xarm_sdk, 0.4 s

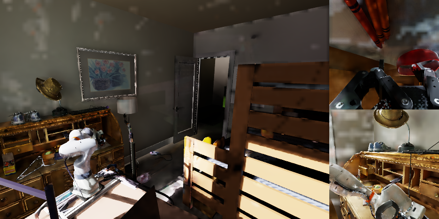R 644 -647 24, 27 -66 -71, 93 38 0, 51. Camera -1104 565 919, 52 -83 -23, -85 -53 0
arm.set_servo_cartesian([644.3, -647.5, 23.8, -179.7, 45.2, 112.5])
arm.set_gripper_position(522)

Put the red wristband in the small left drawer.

arm.set_servo_cartesian([647.9, -648.4, 21.9, -179.7, 45.7, 113.1])
arm.set_gripper_position(104)
